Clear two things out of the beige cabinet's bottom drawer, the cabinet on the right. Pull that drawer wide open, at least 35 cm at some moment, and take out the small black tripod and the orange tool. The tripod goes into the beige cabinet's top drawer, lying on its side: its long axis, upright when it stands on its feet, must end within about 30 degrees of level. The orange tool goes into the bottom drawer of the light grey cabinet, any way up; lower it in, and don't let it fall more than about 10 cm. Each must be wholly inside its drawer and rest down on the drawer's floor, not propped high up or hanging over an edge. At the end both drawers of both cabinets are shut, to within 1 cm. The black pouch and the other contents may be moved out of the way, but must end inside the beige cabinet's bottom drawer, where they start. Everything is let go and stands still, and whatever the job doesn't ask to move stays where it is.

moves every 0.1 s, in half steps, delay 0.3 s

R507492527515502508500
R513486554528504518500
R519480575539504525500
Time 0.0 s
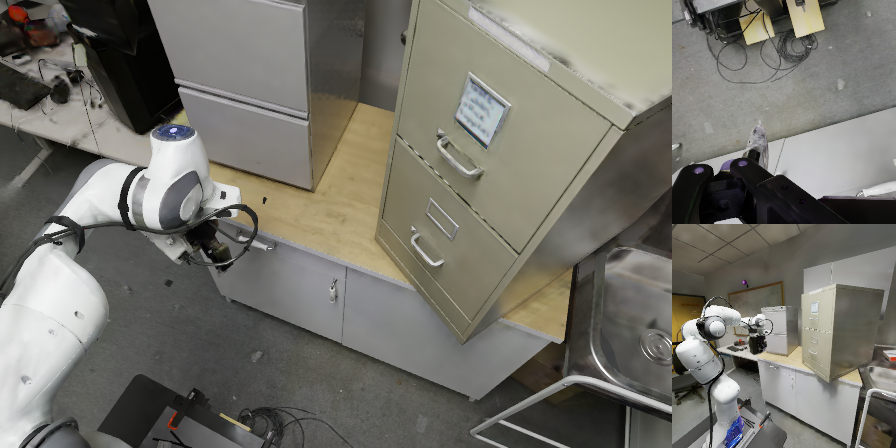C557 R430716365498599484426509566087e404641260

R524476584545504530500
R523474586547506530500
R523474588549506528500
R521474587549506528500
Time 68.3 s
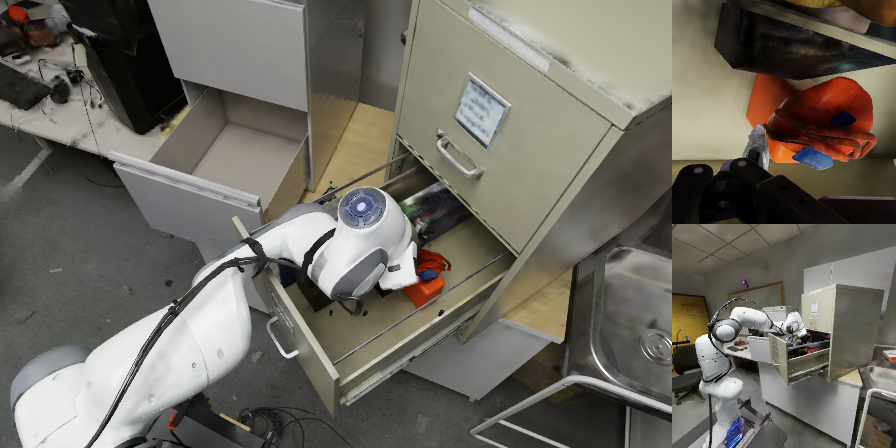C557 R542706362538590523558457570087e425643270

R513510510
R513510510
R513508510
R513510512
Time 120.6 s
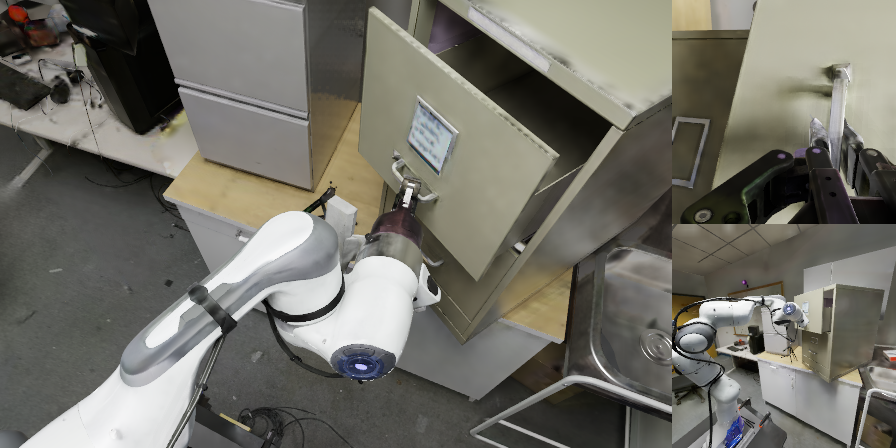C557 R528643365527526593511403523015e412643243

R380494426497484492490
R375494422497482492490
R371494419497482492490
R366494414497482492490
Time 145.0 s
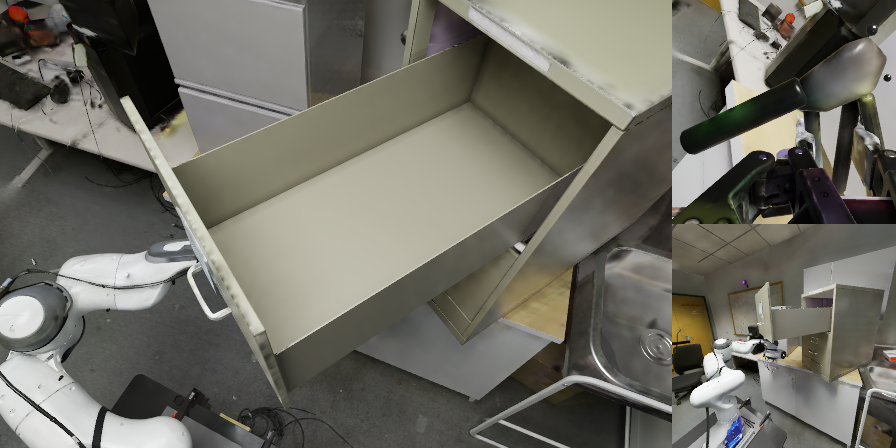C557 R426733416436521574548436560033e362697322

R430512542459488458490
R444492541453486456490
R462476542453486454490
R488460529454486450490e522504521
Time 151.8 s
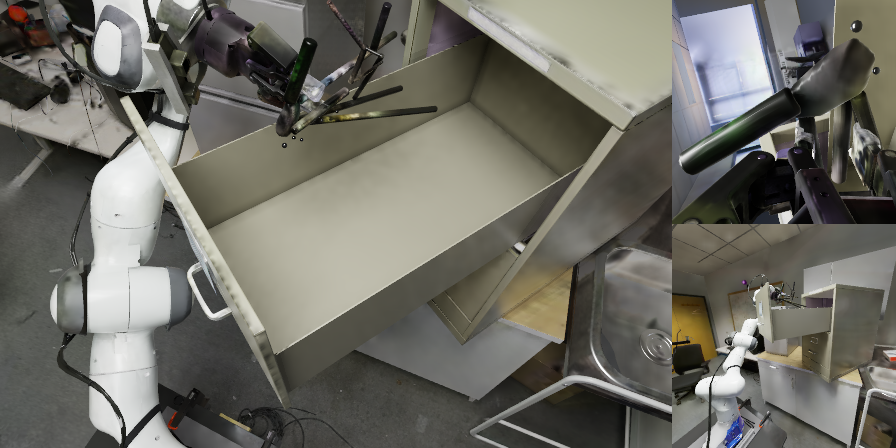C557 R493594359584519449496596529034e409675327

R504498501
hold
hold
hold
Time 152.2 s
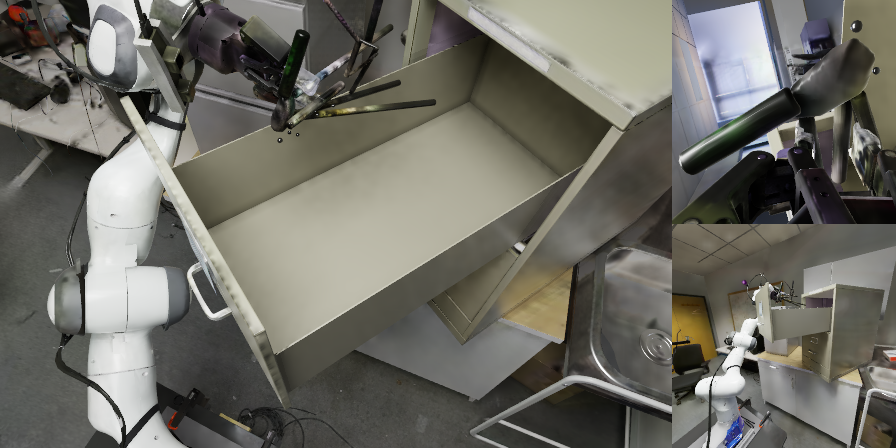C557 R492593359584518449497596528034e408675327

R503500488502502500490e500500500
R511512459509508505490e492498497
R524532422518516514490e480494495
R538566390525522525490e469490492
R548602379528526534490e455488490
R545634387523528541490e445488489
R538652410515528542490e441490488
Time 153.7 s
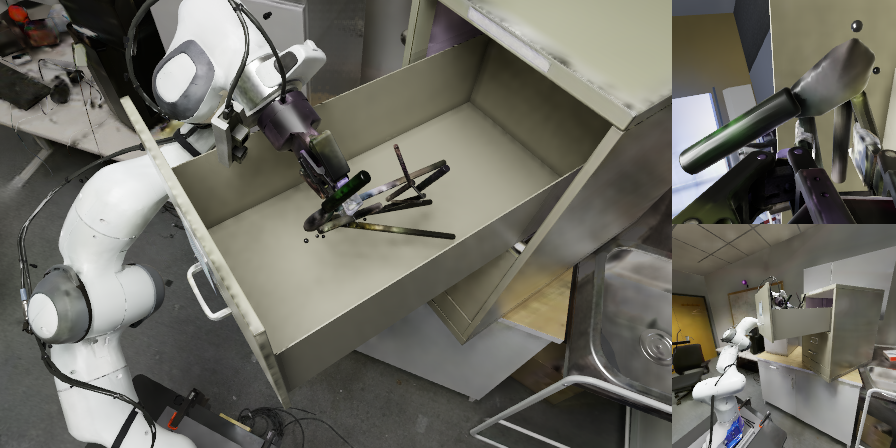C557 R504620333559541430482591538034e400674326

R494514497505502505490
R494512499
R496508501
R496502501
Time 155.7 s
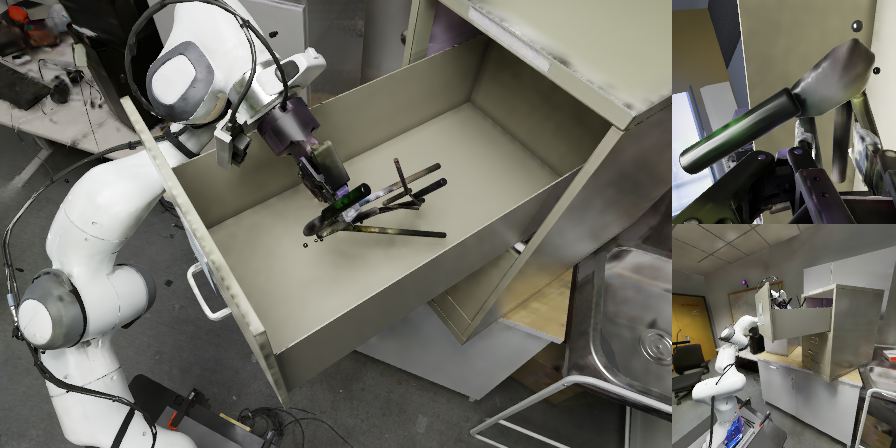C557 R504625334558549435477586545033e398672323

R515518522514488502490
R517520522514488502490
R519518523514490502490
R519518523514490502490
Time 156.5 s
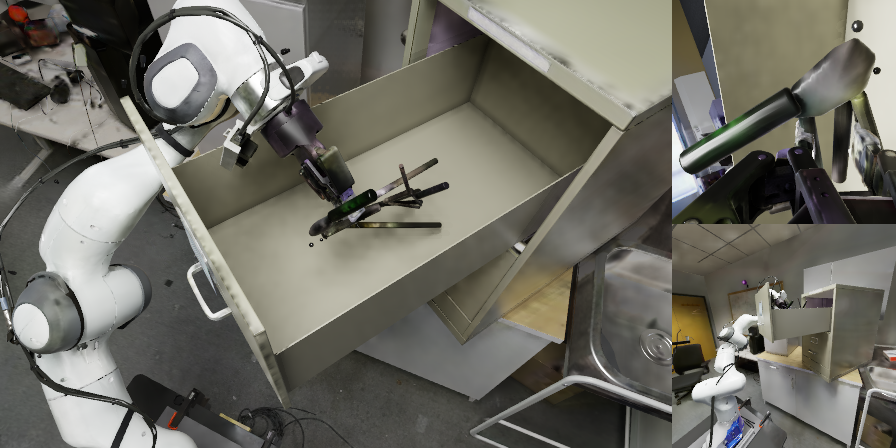C557 R506629337560556443472581551033e398670322

R515516526514488502490
R515516526514490500490
R517518526516490500490
R517518524514490500490
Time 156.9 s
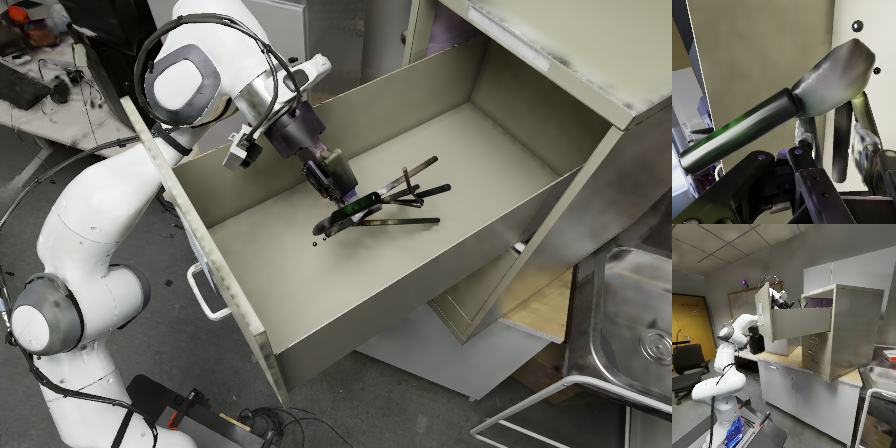C557 R507631339560560447470578554033e398669321

R517518524514490502490
R517518524516490502490
R517516524516490502490
R515516524516490502490
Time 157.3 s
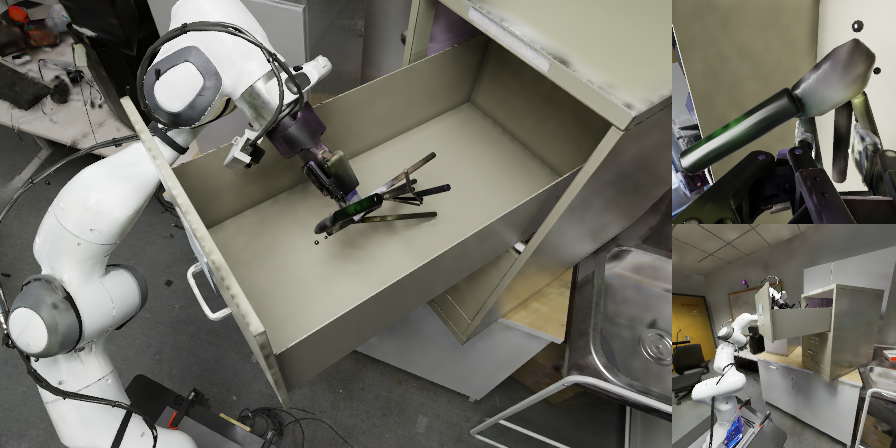C557 R507633341560563451468575557033e397668320

R515518524516490502490
R513518526514490502490
R513520528516490502490
R511524528516490504490
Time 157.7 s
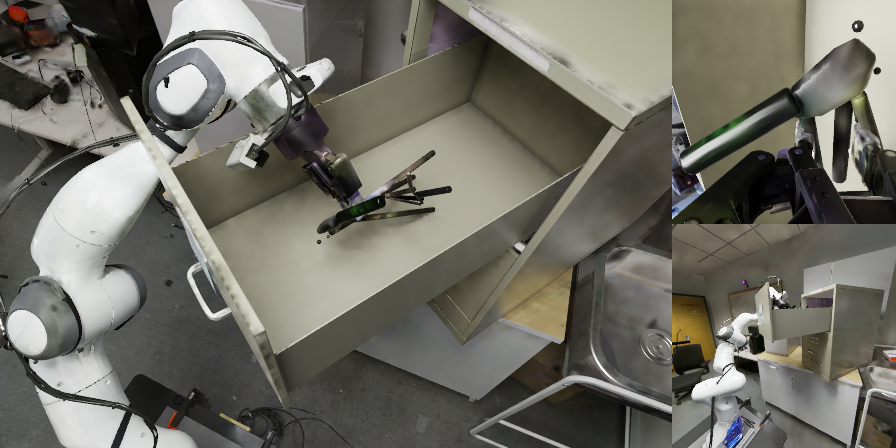C557 R508634343560567455465572560033e397667319

R511524528516490504490
R511524528516490504490
R510526530516490504490
R510526530515490506490
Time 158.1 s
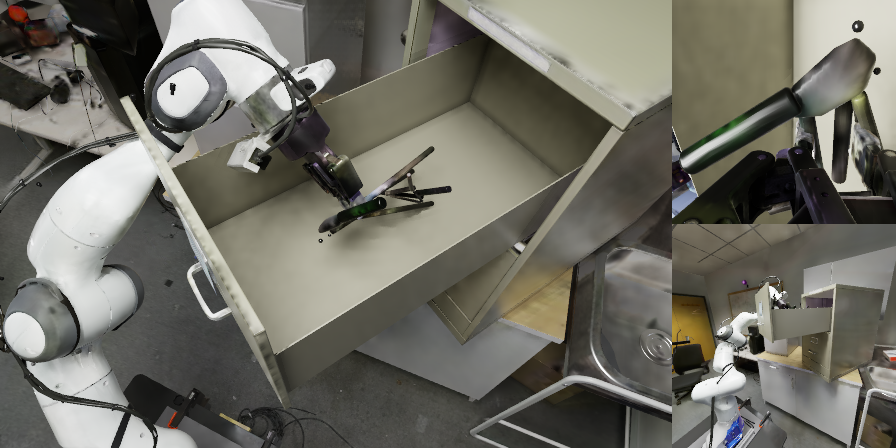C557 R508636345560569459464569563033e397666318

R510528530515490506490
R508530529515490506490
R508528529515490506490
R506530529515490506490
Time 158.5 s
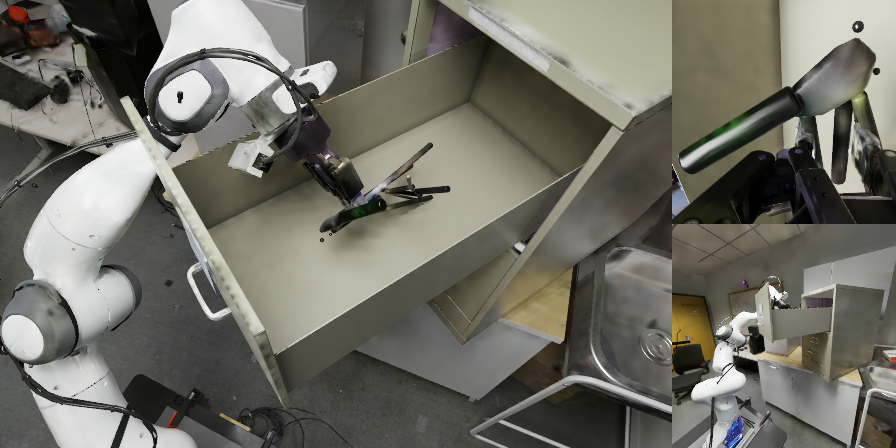C557 R508637346559572463462565566033e397666318

R504532531515490508490
R504530529515490508490
R504532529515492508490
R502532529517492508490
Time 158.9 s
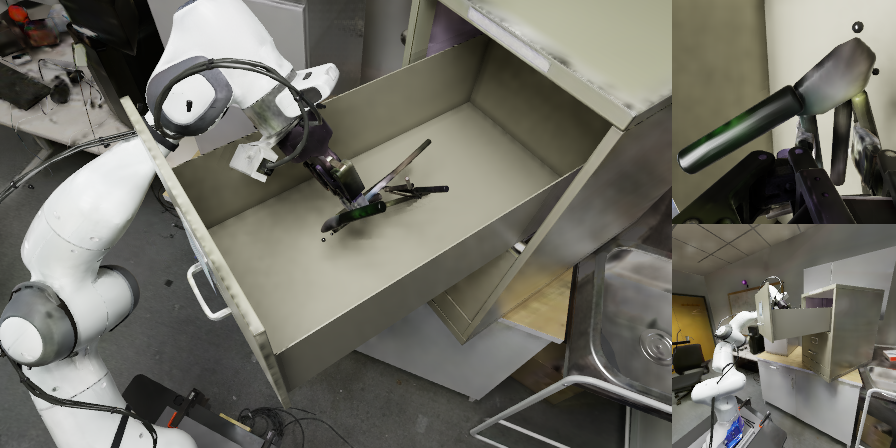C557 R508639348558575467459561568033e396665317

R501532526515492508490
R499532526515492510490
R498534528515492510490
R499532526515492510490
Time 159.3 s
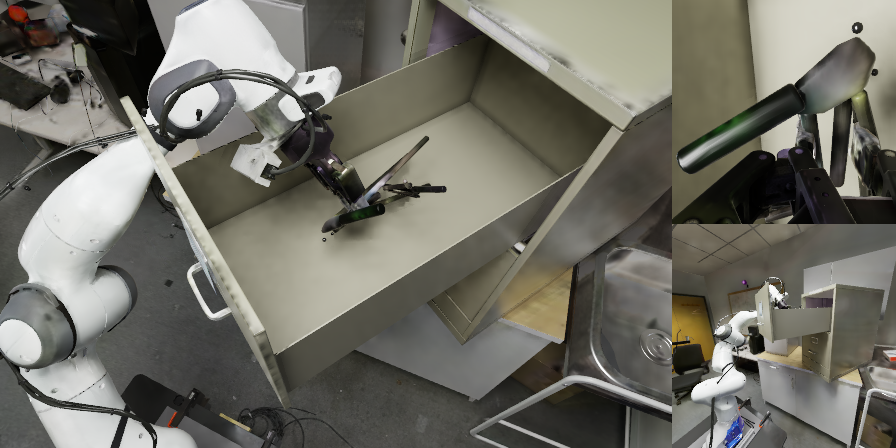C557 R508641350556577472457557570033e396664316

R497534526515494510490
R495534526517494512490
R493534525515494512490
R491534523515494512490
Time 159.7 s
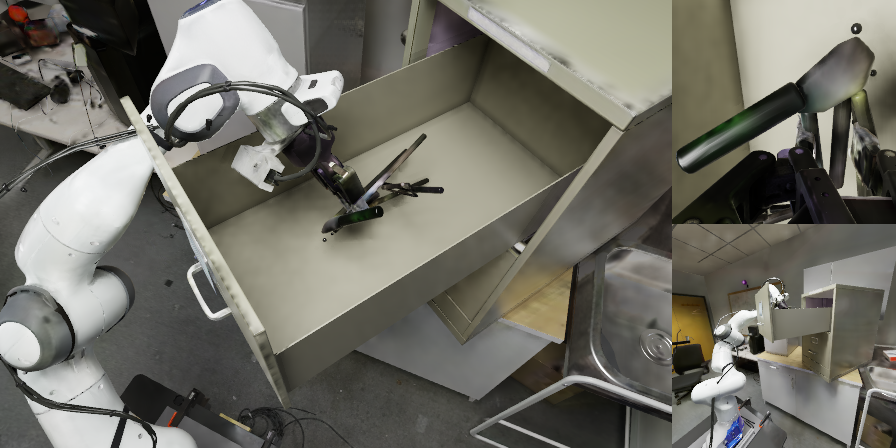C557 R508643351555580475456553572033e396664315

R487536521514494514490
R488534519512496514490
R484536518512496514490
R484536518512496514490
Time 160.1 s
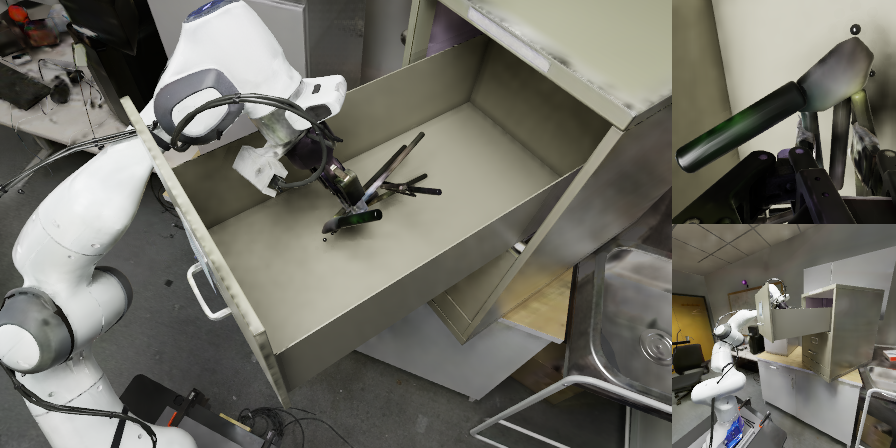C557 R507645352552583479454548575032e396663314

R484536518512496514490
R482536518512498516490
R482536516512498516490
R482534516512498516490
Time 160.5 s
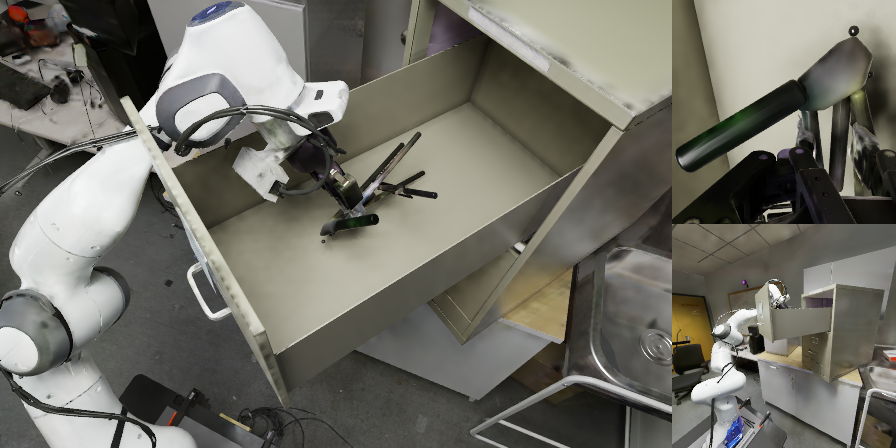C557 R506648353549585482453544576032e395662314

R482534516512496514490
R482536516512496514490
R482536516510496513490
R484536514509496511490
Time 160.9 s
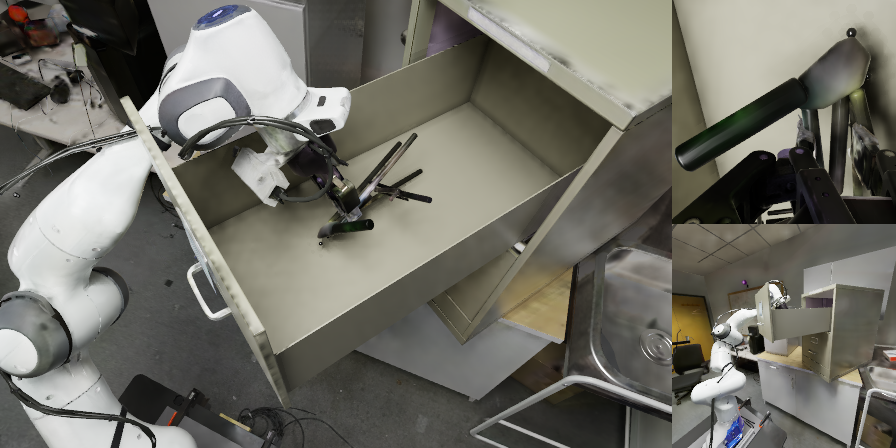C557 R505650353545588484452539579032e395662313

R486536514509496511490
R488536513507496509490
R488536513507496507490
R490536513505496507490
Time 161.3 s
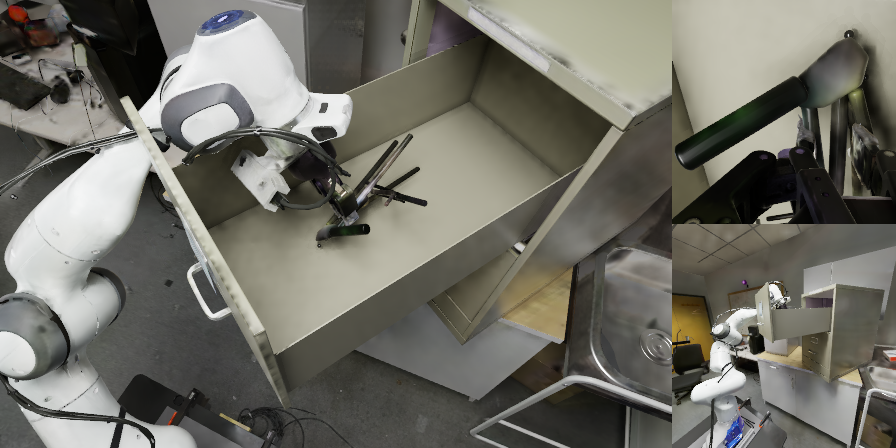C557 R504652354543589486451536579032e394661313

R492534513505496505490
R497530512506496503490
R498526512506496503490
R498526512506496503490
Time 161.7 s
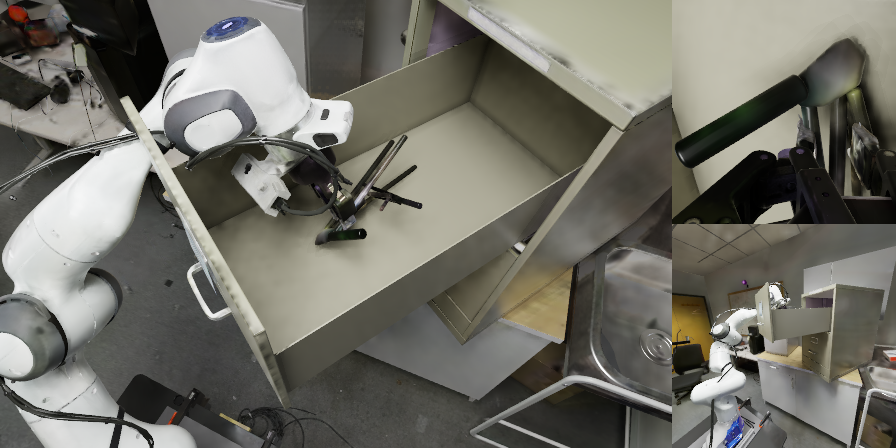C557 R503655354541590487450534580032e393661312

R498526512504496502490
R498526512504496502490
R498526512504496502490
R500500500500500500490
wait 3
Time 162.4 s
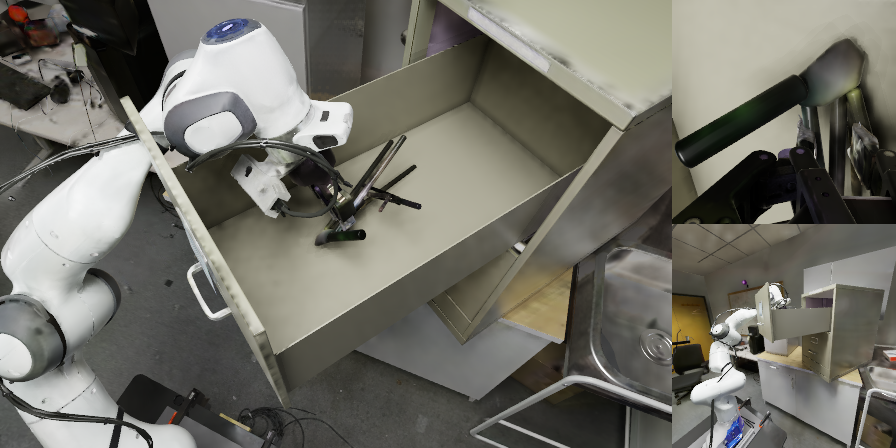C557 R503655354541590487450534580032e393661312

R500500500500500500534
R500500500500500500534
R500500500500500500534
R502500498498500500527
R502498496496500498518
R503498494496500498509
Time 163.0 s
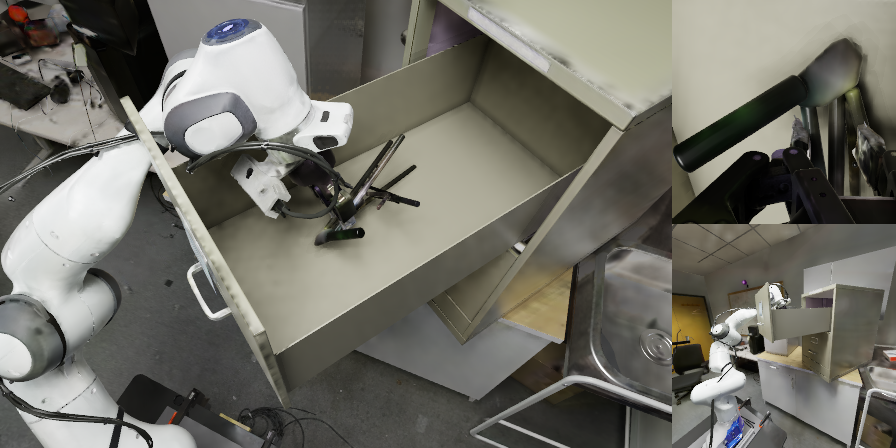C557 R502655354540591488450532580047e393662312

R502496496
hold
hold
hold
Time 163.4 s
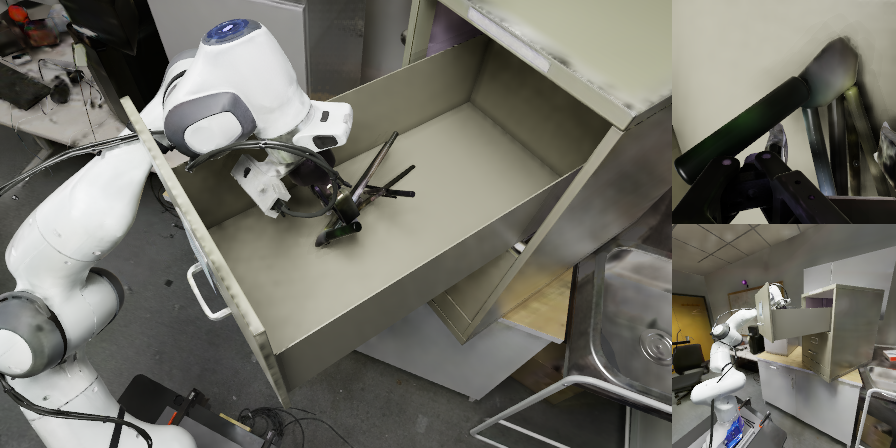C557 R503655354541590487450534580066e393662313

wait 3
R502480502496496498500
R505460505491492493500
R507442505485490488500
R509434505482490486500
R512436502480490485500
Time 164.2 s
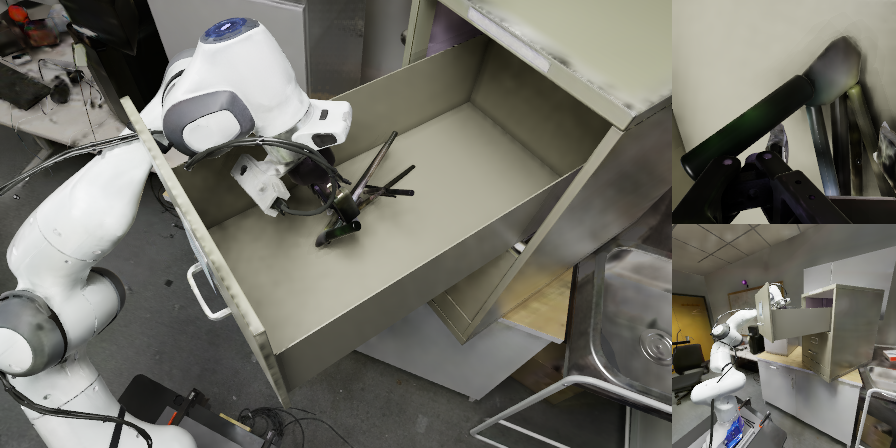C557 R503653354542590486450536579065e394663314

R512440500481492488500
R512452498483494490500
R511462495487496492500
R508474497493496495500
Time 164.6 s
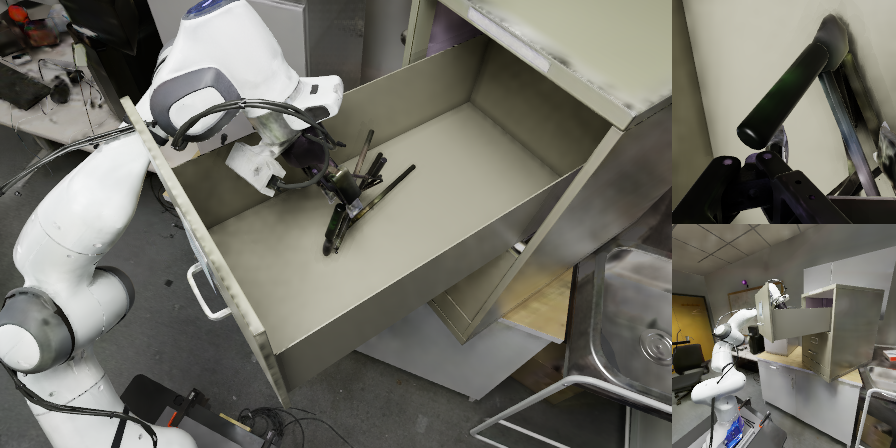C557 R504645355550585481449546573065e397663315

R504482497
R502486496
R501488496
R502490496
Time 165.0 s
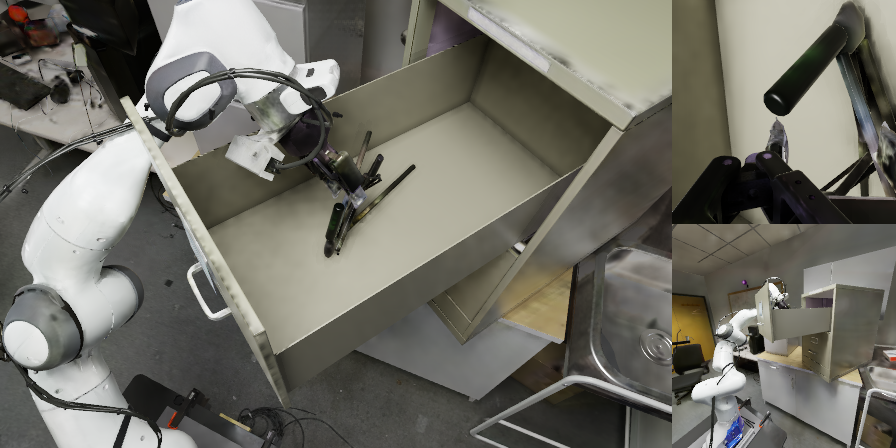C557 R505642356553582478449551570065e400663315

R500492498
R500496500
hold
R498502504
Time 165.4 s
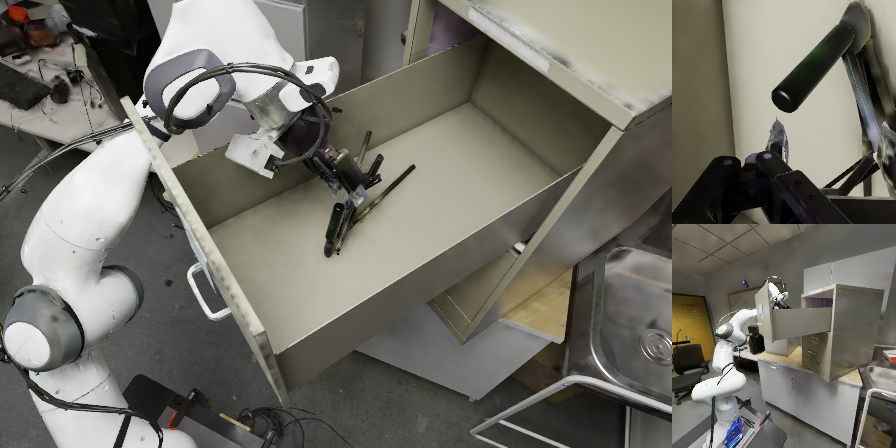C557 R506640355553582477449552569065e400662315

R498504504
R498504504
R498504502
hold
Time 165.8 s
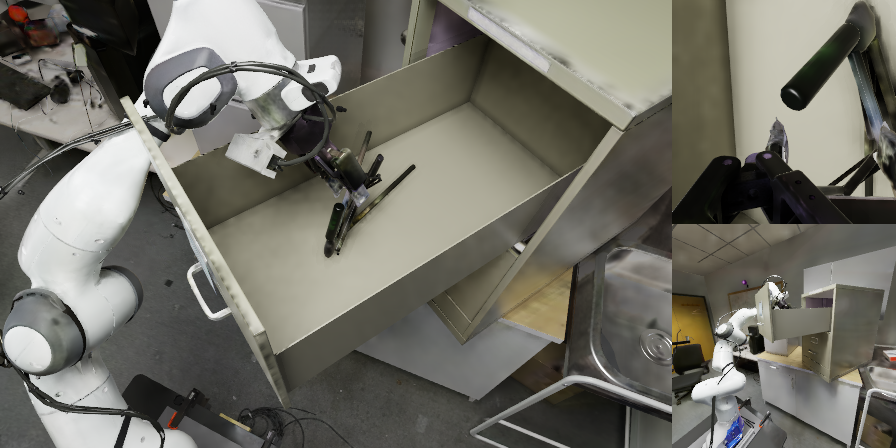C557 R506640355553582478448552568065e401661314

hold
R502502498
R502502496
R502502498
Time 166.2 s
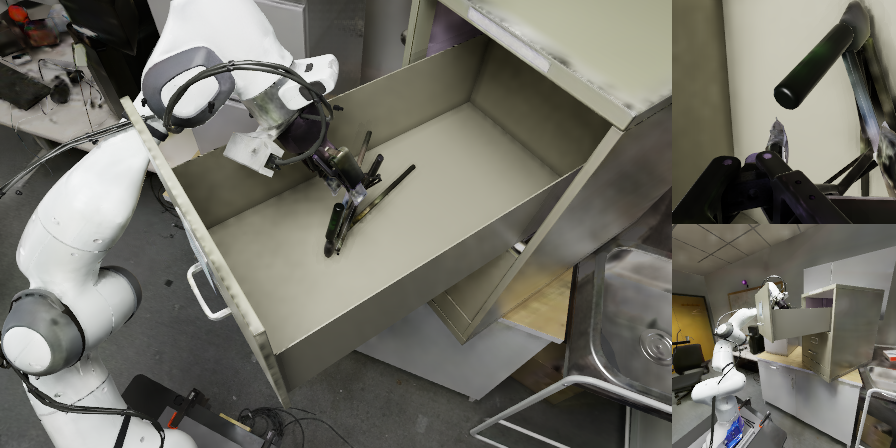C557 R505640355553582478448551569065e400661314

hold
hold
hold
hold
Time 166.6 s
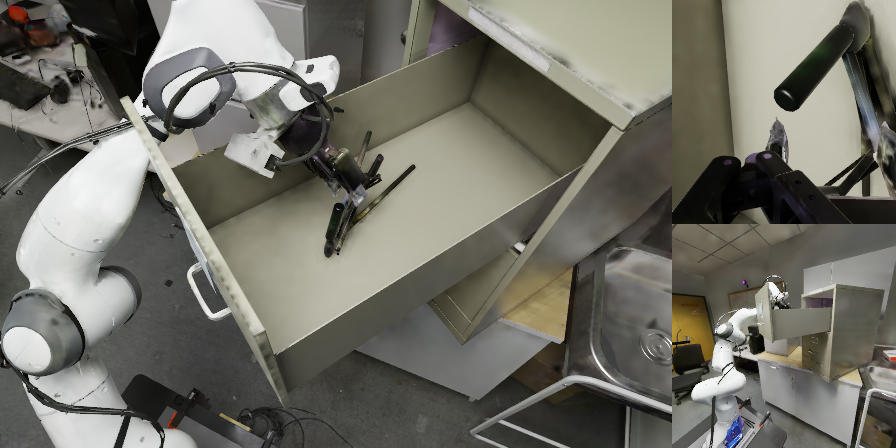C557 R505640355553582478449551569065e400661314

R508476501491498491500
R514452502482496484500
R515430506475496475500
R517414510470494470500
R518400514466494465500
R518392516465494461500
